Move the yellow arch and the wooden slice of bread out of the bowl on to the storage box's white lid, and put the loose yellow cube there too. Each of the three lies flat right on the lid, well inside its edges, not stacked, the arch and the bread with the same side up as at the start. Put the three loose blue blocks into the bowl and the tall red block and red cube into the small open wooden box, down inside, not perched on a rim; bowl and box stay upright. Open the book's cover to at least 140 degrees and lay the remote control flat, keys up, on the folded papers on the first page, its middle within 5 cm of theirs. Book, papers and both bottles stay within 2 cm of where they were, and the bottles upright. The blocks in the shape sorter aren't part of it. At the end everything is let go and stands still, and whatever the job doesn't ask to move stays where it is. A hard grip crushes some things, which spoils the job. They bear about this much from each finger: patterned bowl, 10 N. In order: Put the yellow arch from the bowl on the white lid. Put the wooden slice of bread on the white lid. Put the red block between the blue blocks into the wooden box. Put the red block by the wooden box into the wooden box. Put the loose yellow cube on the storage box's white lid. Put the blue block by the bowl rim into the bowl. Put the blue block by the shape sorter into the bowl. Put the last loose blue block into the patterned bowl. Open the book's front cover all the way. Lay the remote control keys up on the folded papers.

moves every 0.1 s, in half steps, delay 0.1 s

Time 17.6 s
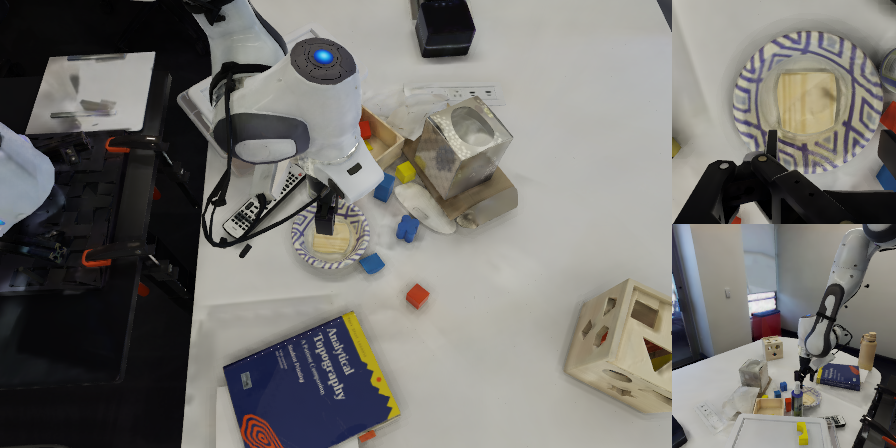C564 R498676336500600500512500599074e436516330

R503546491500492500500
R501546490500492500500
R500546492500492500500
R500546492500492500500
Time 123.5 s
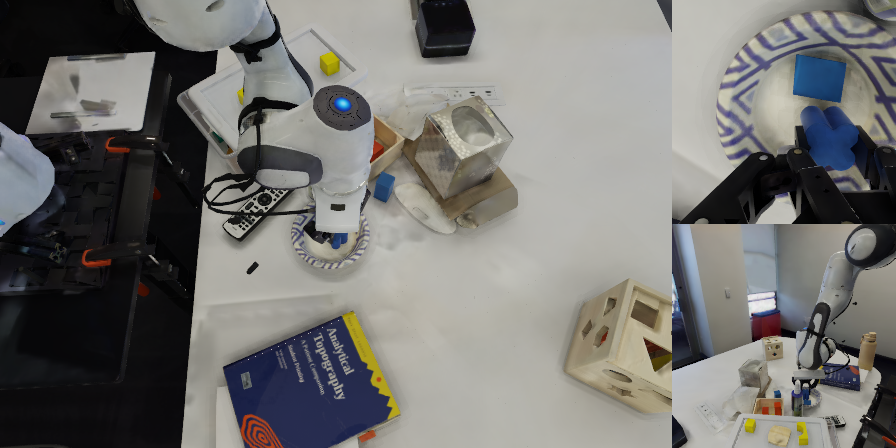C564 R501691333497600499575503566036e445529334

R517514500500500494510
R514514500
R510512498
R506508500
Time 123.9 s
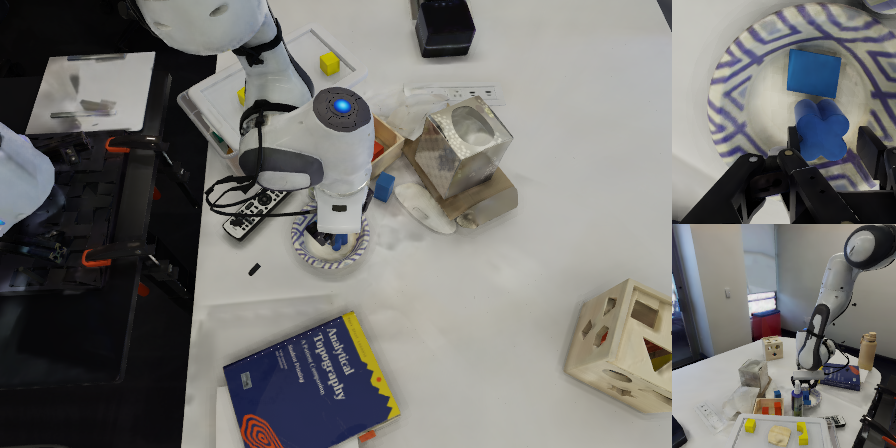C564 R503692333499600499575501566047e445530334

R503504500
hold
hold
hold
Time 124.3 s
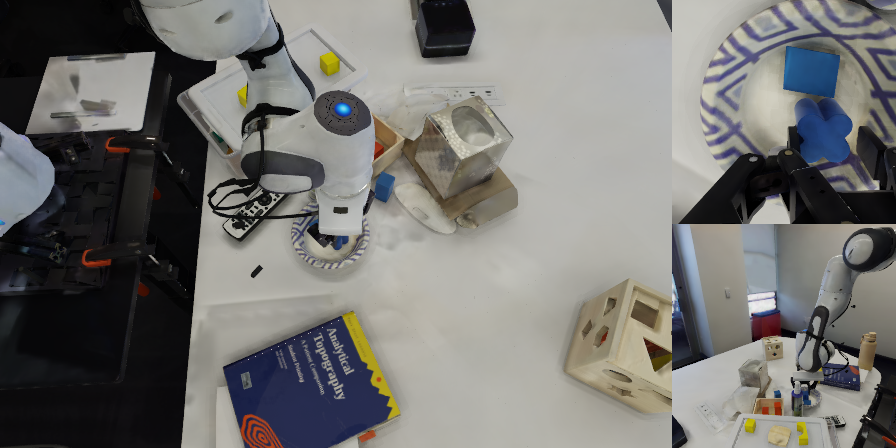C564 R503693333500600499575501566047e445530334

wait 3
R497456503
R496414507
R520386534500488500500
R537372560500476503500
R546374585500468506500
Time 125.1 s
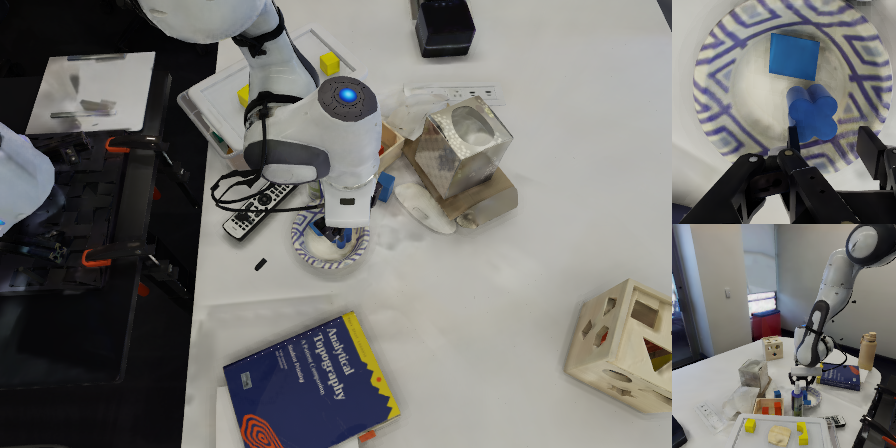C564 R509683336502600500572499569047e443526335

R551386597500466506500
R548410585497468506505
R544430570497472506505
R542454554496470504506
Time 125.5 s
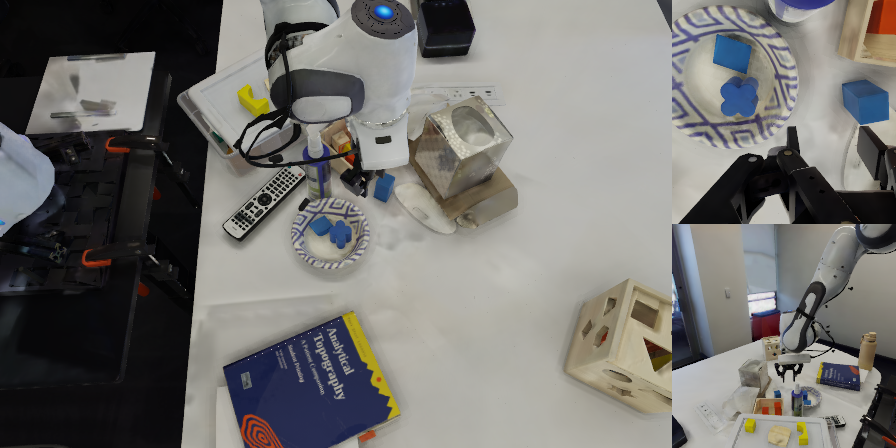C564 R518667351502600501561498579052e438519339

R542468546496468504500
R532482528496476504500
R526508519496482504500
R523528514496486504500
